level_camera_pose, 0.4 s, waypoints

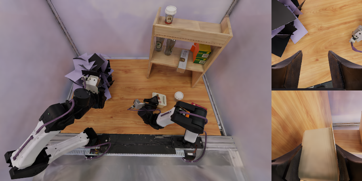R 122 786 391, 9 22 97, 26 -95 19, 50. L -194 561 297, 25 52 82, 96 -1 -28, 47. Camera 855, -1 86 51, 100 1 0
R530697348509522597526405519050 L451640324525552582596499472047

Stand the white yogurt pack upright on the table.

R531698347513520597521404517038 L451640324524552582596498473047
